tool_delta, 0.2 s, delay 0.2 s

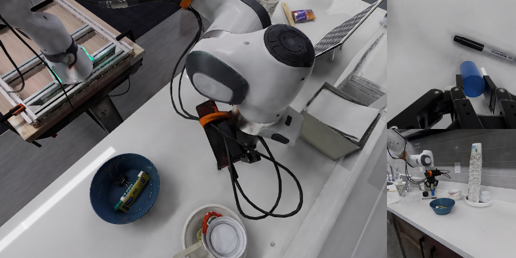R 117 527 208, -1 100 -1, -30 1 95, 30. Camera 605, 0 89 45, 100 0 0

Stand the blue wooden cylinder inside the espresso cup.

R500505465499499499470
